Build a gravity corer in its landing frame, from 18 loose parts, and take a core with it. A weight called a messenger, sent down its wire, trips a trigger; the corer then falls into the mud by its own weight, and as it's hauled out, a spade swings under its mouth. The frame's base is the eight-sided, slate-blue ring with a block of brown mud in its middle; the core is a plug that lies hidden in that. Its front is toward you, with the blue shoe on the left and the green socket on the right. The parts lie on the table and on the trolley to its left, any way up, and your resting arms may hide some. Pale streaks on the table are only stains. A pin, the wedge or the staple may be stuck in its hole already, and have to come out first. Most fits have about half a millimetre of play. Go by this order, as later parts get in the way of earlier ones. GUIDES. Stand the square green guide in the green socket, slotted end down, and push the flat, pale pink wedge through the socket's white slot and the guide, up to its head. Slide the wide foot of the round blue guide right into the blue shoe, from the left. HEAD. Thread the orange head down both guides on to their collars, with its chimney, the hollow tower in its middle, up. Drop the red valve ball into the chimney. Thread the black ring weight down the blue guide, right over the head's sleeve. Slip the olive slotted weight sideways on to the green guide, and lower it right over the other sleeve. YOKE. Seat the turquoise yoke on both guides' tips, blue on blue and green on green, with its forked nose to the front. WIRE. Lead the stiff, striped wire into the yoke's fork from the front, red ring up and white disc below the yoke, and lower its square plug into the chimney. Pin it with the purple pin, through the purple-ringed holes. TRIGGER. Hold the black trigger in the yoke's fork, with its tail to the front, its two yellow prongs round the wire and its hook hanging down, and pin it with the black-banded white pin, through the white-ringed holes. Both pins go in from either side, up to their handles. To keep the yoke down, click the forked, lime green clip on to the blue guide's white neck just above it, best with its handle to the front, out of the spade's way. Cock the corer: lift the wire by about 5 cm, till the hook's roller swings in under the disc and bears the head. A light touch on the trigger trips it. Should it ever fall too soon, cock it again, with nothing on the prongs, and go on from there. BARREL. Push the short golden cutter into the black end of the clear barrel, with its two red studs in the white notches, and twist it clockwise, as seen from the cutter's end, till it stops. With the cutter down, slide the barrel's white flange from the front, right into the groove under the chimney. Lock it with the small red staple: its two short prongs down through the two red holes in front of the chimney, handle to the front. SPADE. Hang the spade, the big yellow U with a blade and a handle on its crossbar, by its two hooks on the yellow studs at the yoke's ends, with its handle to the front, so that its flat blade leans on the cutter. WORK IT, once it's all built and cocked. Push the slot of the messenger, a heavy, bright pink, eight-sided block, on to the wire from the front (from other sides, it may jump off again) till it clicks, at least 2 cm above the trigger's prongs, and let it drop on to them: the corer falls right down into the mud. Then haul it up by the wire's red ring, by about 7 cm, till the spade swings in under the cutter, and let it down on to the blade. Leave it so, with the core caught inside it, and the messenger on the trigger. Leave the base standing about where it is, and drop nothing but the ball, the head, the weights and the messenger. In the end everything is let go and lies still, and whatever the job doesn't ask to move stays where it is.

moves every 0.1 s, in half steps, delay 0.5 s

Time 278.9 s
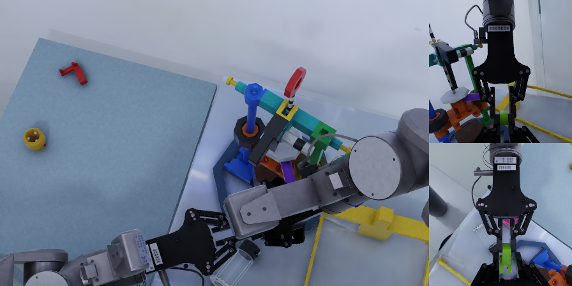C566 R518717315448586498470484594022e601645253 L516718316596499529529517406011e380687283

R504580451518460482500 L472426549511460463490
R504580451518462482500 L490430545513460463490
R502568458515468487500 L508438539511460463490
R500554462511474489500 L514442541511458463490
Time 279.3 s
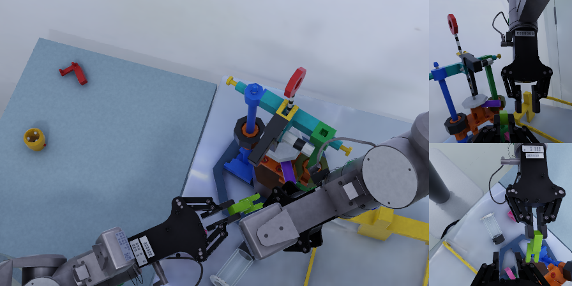C566 R523720312455589500453476585022e602644251 L509708324588483545548517414011e381689282

R502530480505488493500 L526464542508474473490e582576500
R499512488 L534486547503488488490e562550498
L517498535500494496490
L505498512
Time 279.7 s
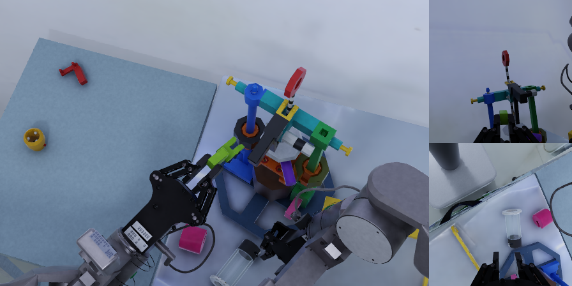C566 R524736304467594504428472564022e603645251 L505692335559456567577506436011e390700283

hold
hold
hold
hold
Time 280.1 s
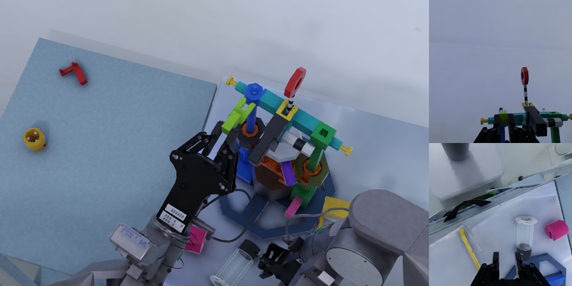C566 R524738302469595504425473561022e603646251 L510689342549449571582500443011e400709284

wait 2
L502502504
L503504508498500500490
L503502508
L503500506
L505500506
L505500506
L505500506
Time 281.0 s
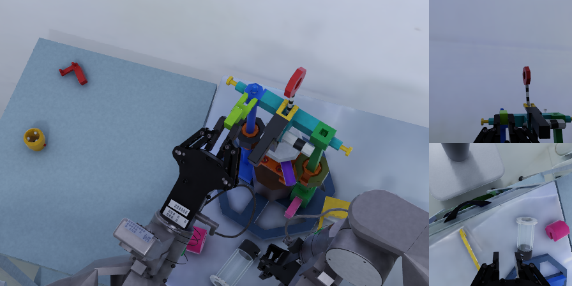C566 R524739302469595504425473561022e603646251 L510690342549450571582500443011e402710284

L505500506
L505500506
L503500506
L505500510
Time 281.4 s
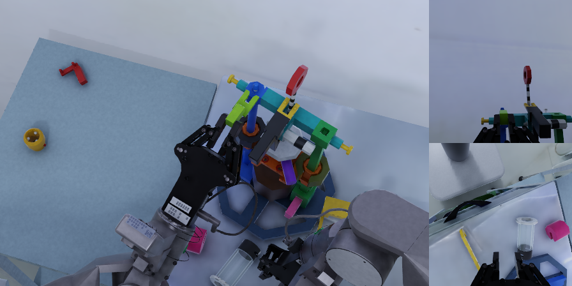C566 R524739302469595504425473561022e603646251 L511689343549450572582499443011e402710284

L507500513
L509500513e510508497
L509500513e510508497
L509502513
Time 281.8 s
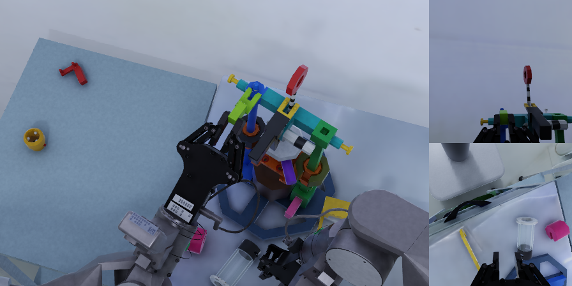C566 R524739302469595504425473561022e603646251 L511689344549450571582499443011e403710284

L507500511
L505500506
hold
hold
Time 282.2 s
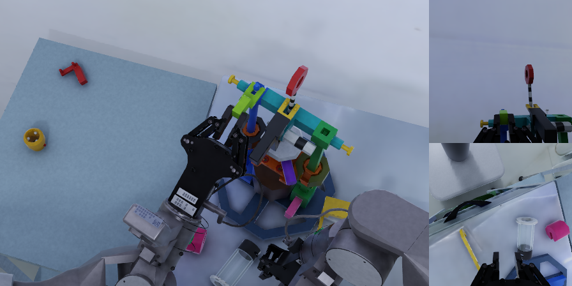C566 R524739302469595504425473561022e603646251 L513689346549450572582499443011e404711285

hold
L502500502500500502514
L502500500500500502509
L500500500500500500506
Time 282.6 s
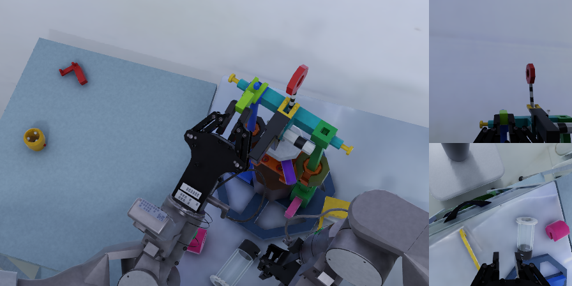C566 R524739302469595504425473561022e603646251 L514689348549450572583499444012e405711285

hold
hold
hold
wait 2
L486514479
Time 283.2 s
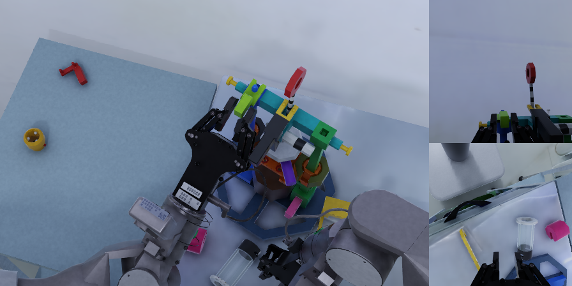C566 R524739302469595504425473561022e603646251 L514689348549450572583500444019e405711284

L472528460
L455506452509510505500
L446472455517518510500
L460450482519502528500
L486446503516484543500
L517442506492478519500
L535446507471476493500
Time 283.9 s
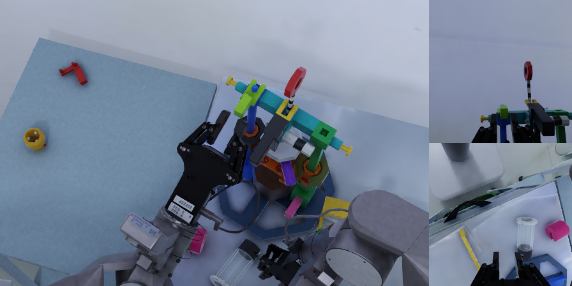C566 R524739302469595504425473561022e603646251 L508690340553448567580504440019e398708283

L572448499464492481500e598568513
L591450506464504483500e608558514
L583458506471510493500
L574460501482512502500
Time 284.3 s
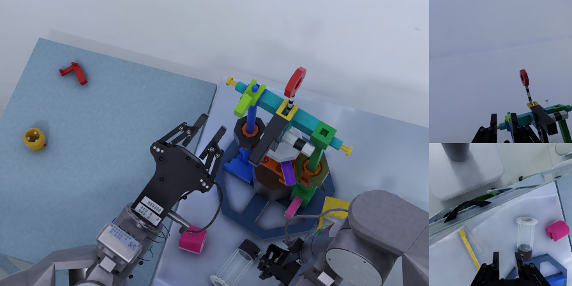C566 R524739302469595504425473561022e603646251 L505683341556457571583522448019e394704283

L540472500494508503500
L514482499
L500496502
hold
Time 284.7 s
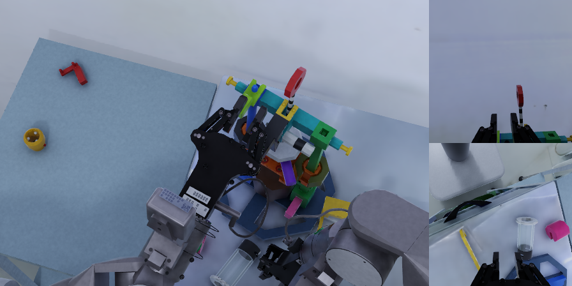C566 R524739302469595504425473561022e603646251 L521676342552472581584501446019e408711286

hold
hold
hold
hold
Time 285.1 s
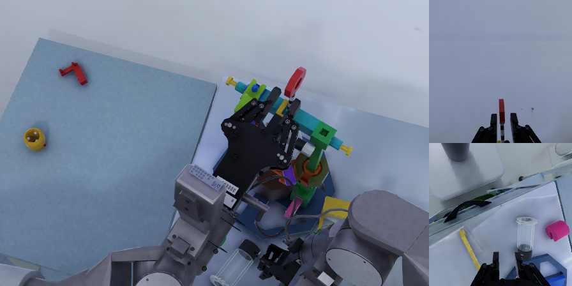C566 R524739302469595504425473561022e603646251 L526673343555475580582501443019e415712289

L512498521500498498500
L526494542
L526492540502498498500
L517490529
L509496513
L504496504
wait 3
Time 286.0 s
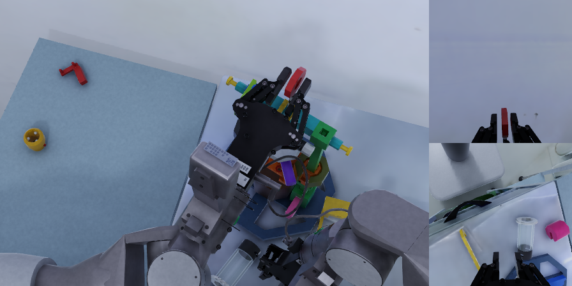C566 R524739302469595504425473561022e603646251 L530672349554474580583500444019e418712291

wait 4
L500500500500500500480
L500500500500500500480
L500500500500500500490
L500500500500500500492
L500500500500500500492
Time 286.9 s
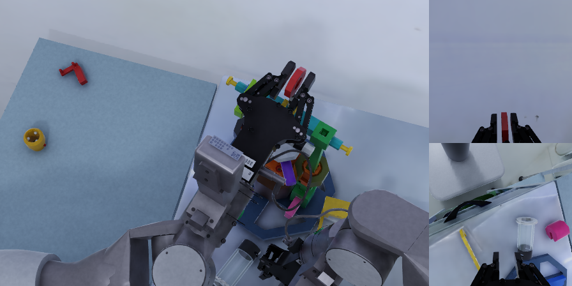C566 R524739302469595504425473561022e603646251 L530671350554473580583500444019e419711291

L500500500500500500492
hold
hold
hold
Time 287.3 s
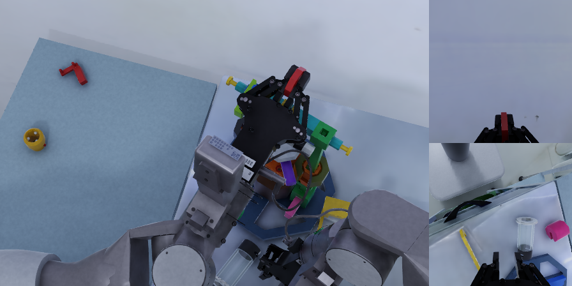C566 R524739302469595504425473561022e603646251 L530671350554474580583500444008e420711292

hold
L500482500
L500462500
L498446498
L496434496
L498434496
L496434498
L496452498
L496472498
L498496498
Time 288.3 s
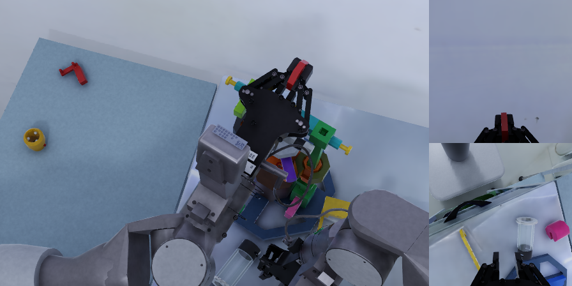C566 R524739302469595504425473561022e603646251 L531664350555476580583501444008e421710294

L498502498
hold
L498502498
L496502500
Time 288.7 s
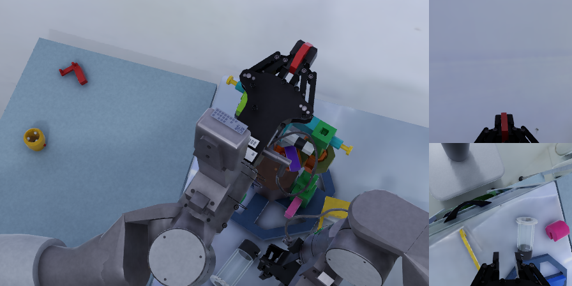C566 R524739302469595504425473561022e603646251 L531658350554475580583500444008e423708295

hold
Le501508494
Le501508494
hold
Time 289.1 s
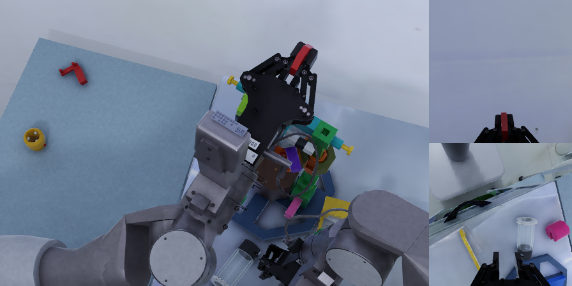C566 R524739302469595504425473561022e603646251 L531659350554474580583500444008e423709295

hold
hold
hold
hold
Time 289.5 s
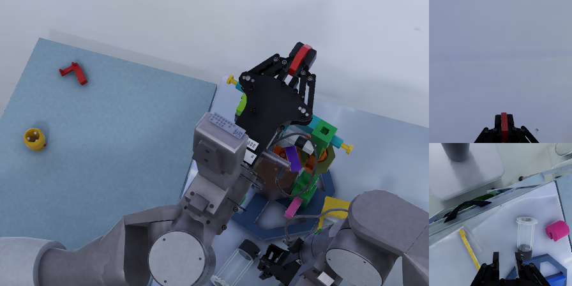C566 R524739302469595504425473561022e603646251 L530659350554474580583500444008e423709294

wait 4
R500500500500500500521 L500500500500500500514
R500500500500500500521 L500500498500500500514
R500500500500500500514 L500500498500500500512
hold
hold
hold
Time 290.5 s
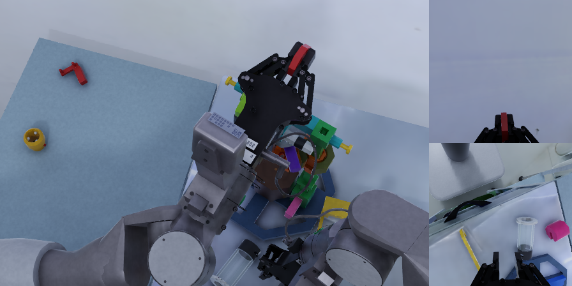C566 R524739302469595504425473561035e603646251 L530659350554473580583500444014e423710294

hold
hold
hold
L484508477
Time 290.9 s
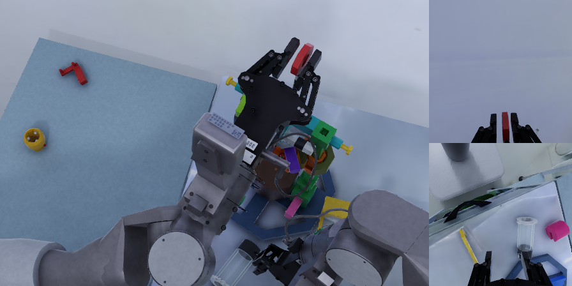C566 R524739302469595504425473561043e603646251 L530659350554473580583500444021e422710293

L468516455
L446546461495490494500
L430570480489478487500
L426590499485474485500
L424592507484472483500e486554417
L421592509485470487500e490554409
L419596510483470490500
R480506520 L416588506485472491500
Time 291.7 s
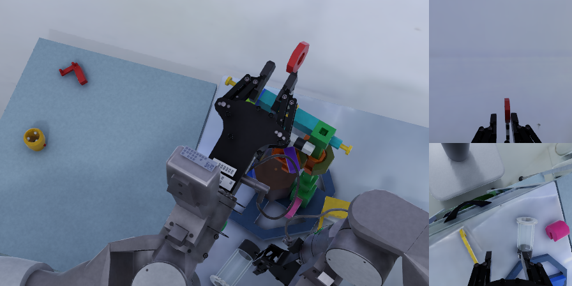C566 R524739302469595504425473561043e603646251 L519666344545473585587494452021e417714287

R459512538 L414584504487474495500e478526414
R452514543 L412582502490476499500e473522402
R455514538 L408590500488478499500
R474508522 L407580499490480503500
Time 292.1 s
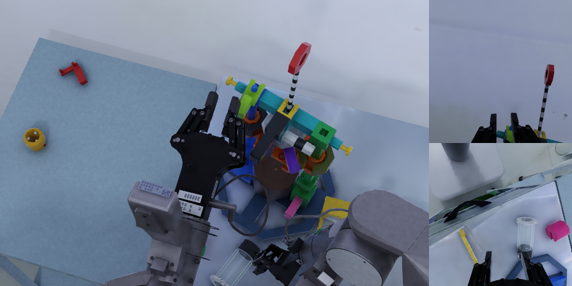C566 R524739302469595504425473561043e601646253 L503682345524477594594481472021e414723272

R489502509 L404574501491482509500e457492424
L400564505493486513500e452488418
L392562506491486513500
L389542514492488517500
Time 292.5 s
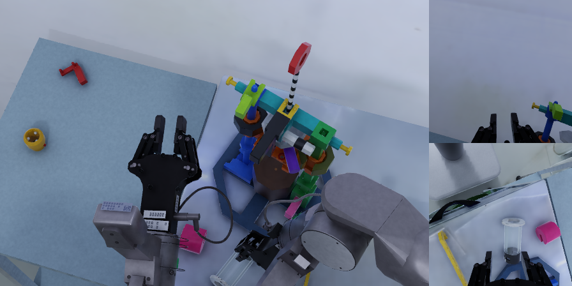C566 R516741309469595504425473561043e597647259 L486698345507484598597476489021e409726257

L387526520490490521500e440460457
L386512529482486526500e454466458
L382514531475480528500
L402530529465476517500
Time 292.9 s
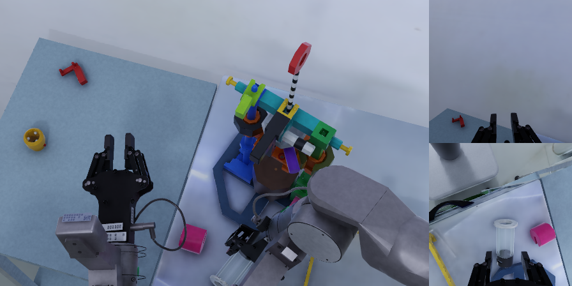C566 R515742309469595504425473561043e594648261 L467711346497489599599483501021e399723245

L420558525457472508500e547534486
L454582522455474492500e589558480
L472600519456474478500
L493592515464480475500
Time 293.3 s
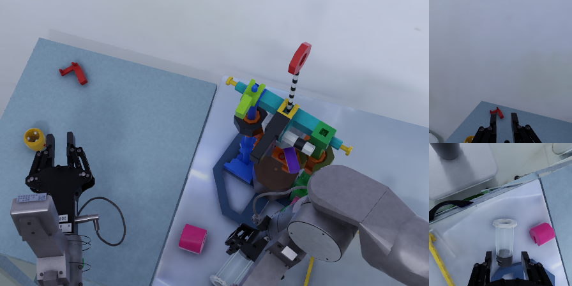C566 R515742310469595504425473561043e594648261 L442718352486506599599503514021e393719238

L503576514472486478500e591538502
L503540510485492487500e562524494
L500514504495496494500
L498498502
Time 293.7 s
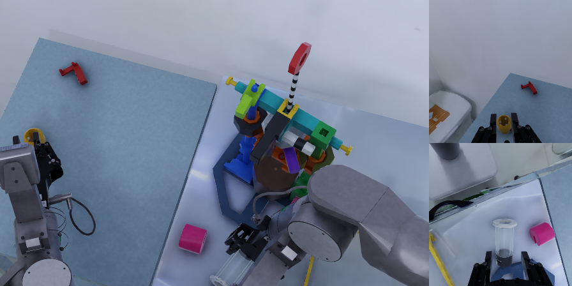C566 R515742310469595504425473561043e594648261 L433734354473535589596505527021e400723237

hold
hold
hold
L500500502500500500523
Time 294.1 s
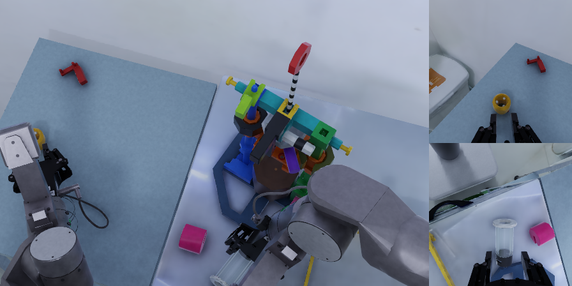C566 R515742310469595504425473561043e594648261 L434744356471549582594500533021e412729237

L500500502500500500523
L500500502500500500515
hold
hold
hold
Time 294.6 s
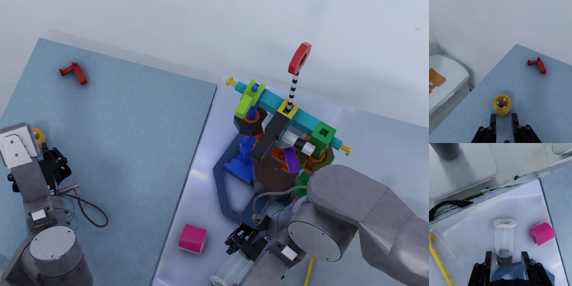C566 R515742310469595504425473561043e594648261 L434744356471549582594500533028e412729237

hold
R492528501 L492512521
R484558501 L484522544
R486562497 L480520542498496500500e518506522
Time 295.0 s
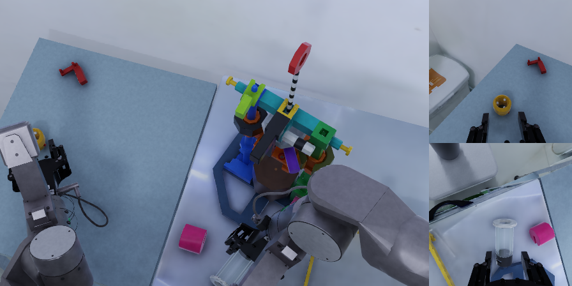C566 R515742310469595504425473561043e594649262 L434744356471549582594500533043e412729238

R491546495 L483512532e523508514
R496522498 L493508515
R500510498 L496504504
hold
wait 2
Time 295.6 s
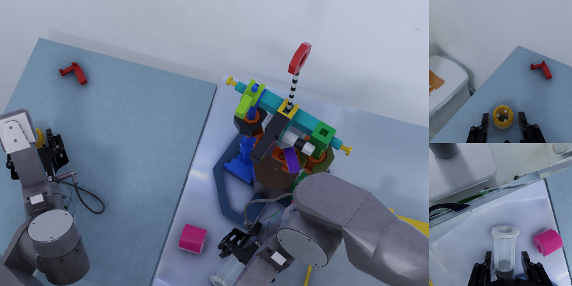C566 R512751310469595504425473561043e592652264 L431748364471550582594500534043e414729241

hold
R502502498498498500460 L500500500500500500460
R502500498498498500460 L500500500500500500460
R502500500500500500469 L500500500500500500468
R502500500500500500469 L500500500500500500469
R502500500500500500469 L500500500500500500469
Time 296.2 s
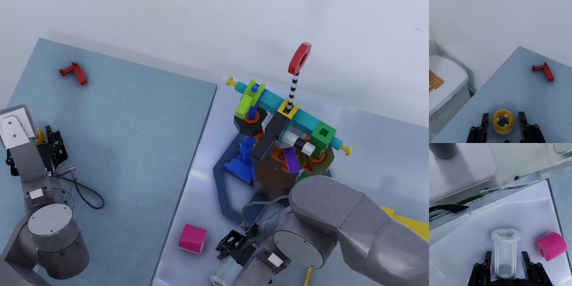C566 R512752310469595504425473561043e591653265 L431748364470550582594500534043e415730241

hold
hold
R500476500 L500478500
R500454500 L500454500
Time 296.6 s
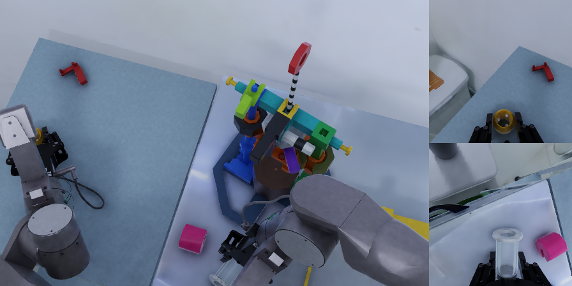C566 R512752310469595504425473561032e591653265 L431748364470550582594500534032e415730242

R504446502491520509490 L502420504515506513490
R512454499482540518490 L507402507526512526490
R505466489475542530490 L520402502531518535490e461488496
R488468479474536541490 L526404502534520541490e455484496
R482468478474532545490 L539422488532524541490
R482464480474530547490 L548434479532528543490
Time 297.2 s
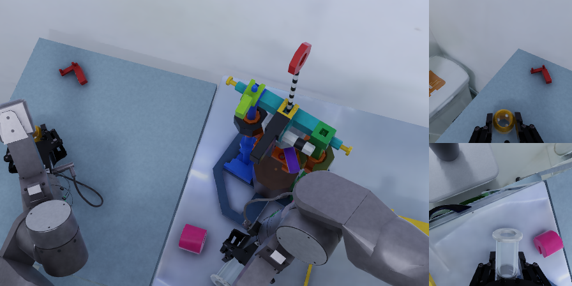C566 R513745309465594501432474569032e595652261 L431737364469543585595504532032e413729242

R484458483476530548490e541552444 L558452471530530541490
R489456487476532548490e537552440 L561466464528532542490
R495454492475532551490 L563476460526534542490
R502454496476532548490 L562484456526534542490
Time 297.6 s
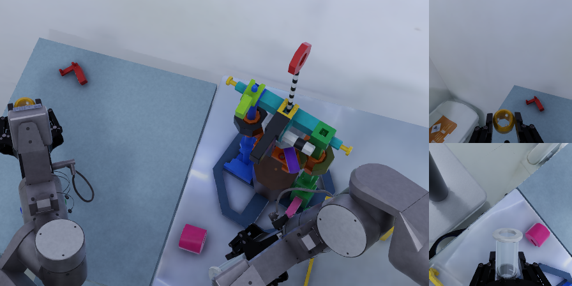C566 R511738305440580496460475588032e602657253 L436718364474512596594525522032e403725242

R510456503476534546490 L560488456528536540490
R514454503474532547490 L560488456528538538490
R520458504472532545490 L558486454529538535490
R523462508472532545490 L558482454531538533490
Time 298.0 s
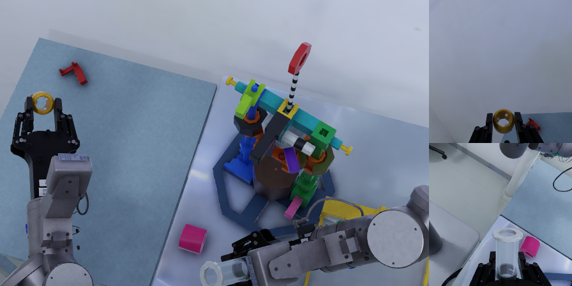C566 R508730303418558498485481597032e609664243 L447709358493488599589545511032e391717244

R525466508470530545490 L556480455531540531490
R525470508468528545490 L556476455533542527490
R521474508466526543490 L556476451532542525490
R517478508466524543490 L554478449532542525490
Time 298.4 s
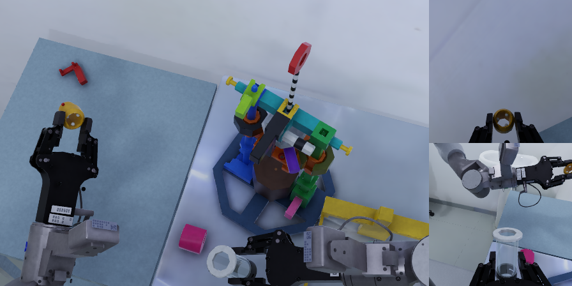C566 R512720304404525514515502599032e613670232 L461704348528467590574567502032e379706248

R511480509466522545490e498534474 L551482445532542525490
R509484511464520545490e494536478 L549486445532542525490
R503490514462518548490 L547496443530544525490
R497492514464516547490 L543502442530544525490
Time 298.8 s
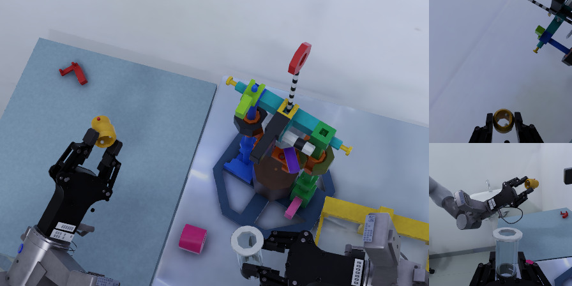C566 R516714306404502529528528592032e614674226 L472700339556457571562579499032e373698254

R490496517464516545490 L537516440529544527490
R486500519462516546490 L535524441527544528490
R482508522460514546490 L531540443522546526490
R476514522460514546490 L529550445520548526490
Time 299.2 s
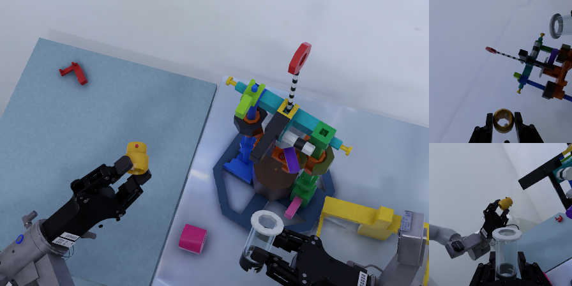C566 R519710310414479547525563573032e613681222 L484697325584457534545589502032e372692260

R472520525460514542490 L529562447510548523490
R468526525458514542490e469560493 L529568449504548520490
R479514514476508524490e479544486 L536546479499532512490
R490502501493502509490 L543518510499516506490
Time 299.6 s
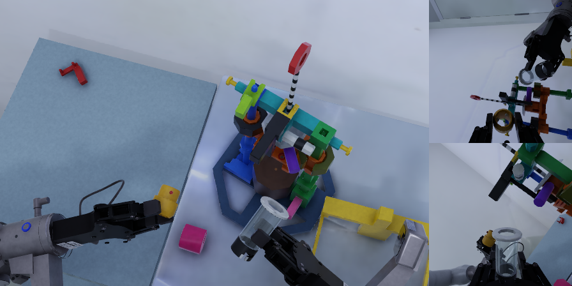C566 R517711314430469564508586550032e610689223 L491705311596473496527596506032e374693266

R502496502 L527502512500506502490
R502494502 L511500505
R502496502
R500496502
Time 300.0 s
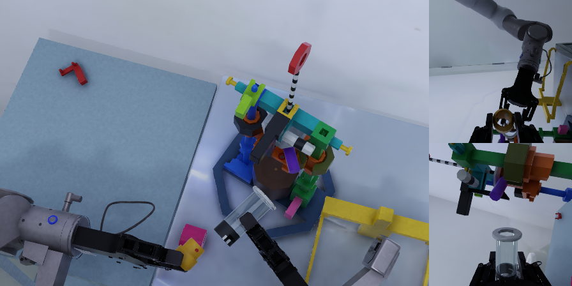C566 R512716318441471576491595530032e606695223 L497716302594486469516599503032e380698272

hold
hold
hold
hold
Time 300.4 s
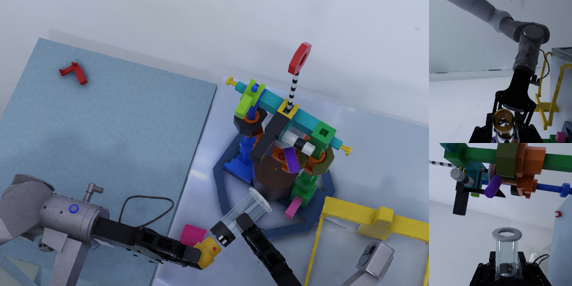C566 R512715318442471576491595530032e606697222 L500717304593487467515599503032e384701275

L498500502502498502490
L498500504504496504490
L497502506506496503490
L497502506509496505490
L501502506504496504490e491480509
L503498506e495484511
L504500502
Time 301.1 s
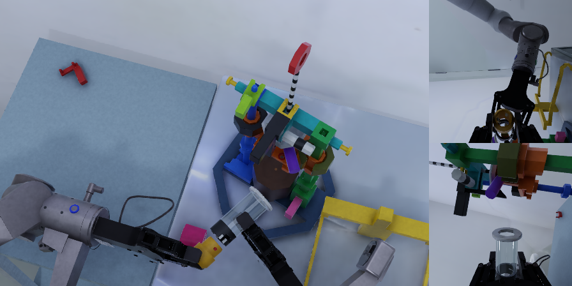C566 R512715318442471576491595530032e606697222 L500717304594488468514599504032e384701275

L505500506
L503500506
L500498504
L502498500
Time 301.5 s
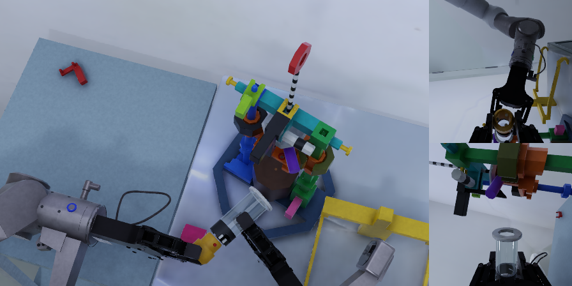C566 R512715318442471576491595530032e606697222 L500717305595491469512599507032e383699276

Le497488508
L502502500e499488510
hold
L500502502
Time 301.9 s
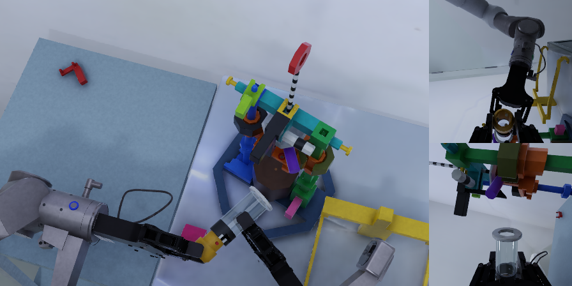C566 R512715318442471576491595530032e606697222 L501717306595491469512599507032e383698277

L498500504
L498498502
L500496500
L502498502
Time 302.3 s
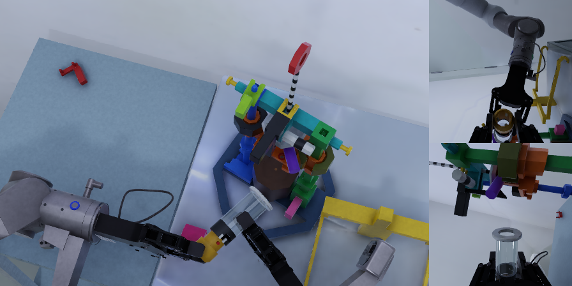C566 R512715318442471576491595530032e606697222 L501717306595491470512599507032e383697278

hold
L507500505
L511498509e505494514
L511496511e507494515
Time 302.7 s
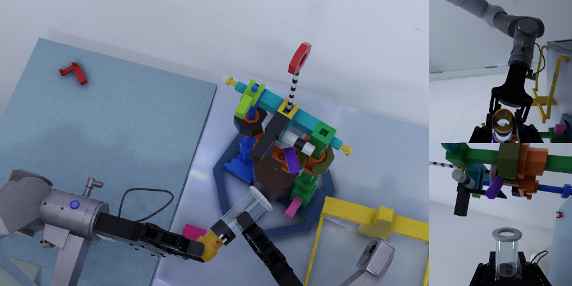C566 R512715318442471576491595530032e606697222 L501717306595491469512599507032e383697278

L511498511
L511498511
L509498507
L504498504
